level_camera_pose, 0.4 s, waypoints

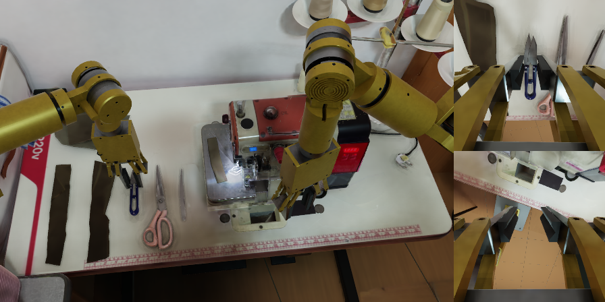R 143 792 328, 3 100 -5, 90 0 44, 36. L -236 945 461, 2 100 -6, 99 -1 10, 19. Camera 986, 0 86 50, 100 0 0
R536698332503600495590500544036 L441736365502600494599499510019

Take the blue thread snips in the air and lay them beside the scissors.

R535698332503600495590500544037 L441741366502600494599499510033
